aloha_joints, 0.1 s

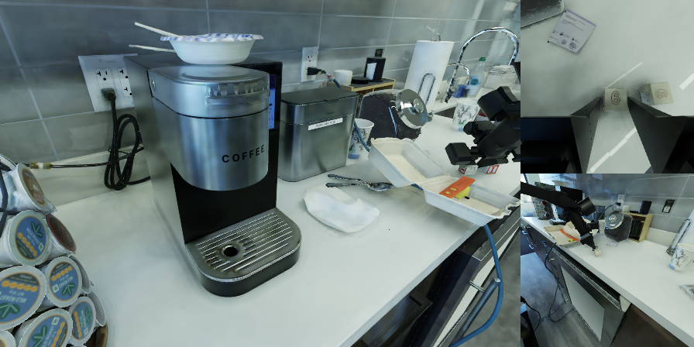R joints -25 136 124 -49 10 7, 513 -271 26, 38 -36 -85, -58 -81 9, 39. Camera 282 620 381, 73 -48 -49, -55 -83 1
[-0.435, 2.366, 2.172, -0.851, 0.170, 0.116, 0.45]

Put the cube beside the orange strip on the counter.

[-0.434, 2.353, 2.169, -0.856, 0.171, 0.117, 0.46]
